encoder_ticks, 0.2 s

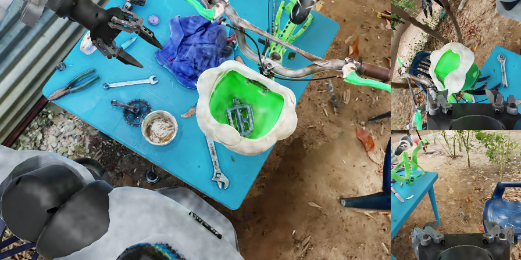R joints -132 51 109 121 52 -34 -56, 293 -450 314, 75 32 -58, 38 -93 -2, 90. L joints 121 -19 -108 -111 -44 -38 84, 311 291 403, 20 -78 -59, -57 40 -72, 73. Camera 114 22 1036, 20 15 -97, 61 -80 0
545,2625,3291,3427,2640,1656,1414,90,3421,1835,819,785,1551,1611,3008,73

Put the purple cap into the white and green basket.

545,2625,3291,3427,2640,1656,1414,90,3427,1841,822,793,1558,1611,3005,73
